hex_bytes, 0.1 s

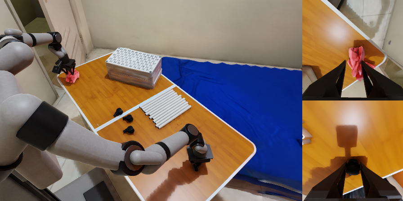R 213 838 404, 5 100 1, 100 -5 7, 37. L -524 781 980, 1 100 0, -97 1 25, 41. Camera 860, 0 73 69, 100 0 0

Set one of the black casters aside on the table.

8067FD7E1800800800FFF80080080080080080089E
